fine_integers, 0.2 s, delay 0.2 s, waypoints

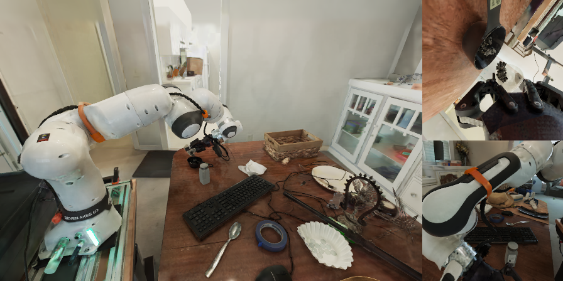R 394 396 90, -90 16 -41, -43 -50 75, 49. Camera 238 -499 609, 28 85 -45, 95 -32 -1
39449,39604,9045,19676,-12637,-13944,4911

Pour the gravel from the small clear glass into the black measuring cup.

39529,38749,8891,22387,-10181,-14907,945
